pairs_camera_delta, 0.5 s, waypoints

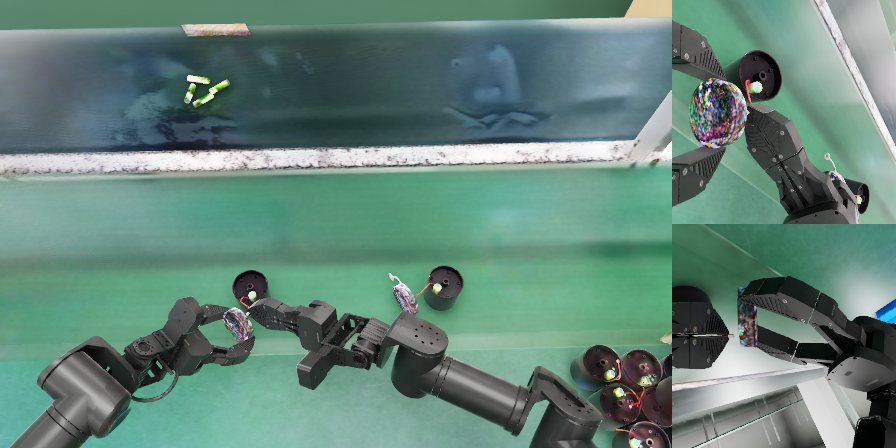R -159 170 1162, -86 -15 49, -10 -88 -45, 1. L -195 205 1161, 50 -10 86, 69 66 -31, 75. Camera 1210, 0 -48 -88

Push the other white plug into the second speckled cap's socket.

R: position x=+0 y=+0 z=+0 grip=-1 | L: position x=+4 y=-2 z=+3 grip=-14
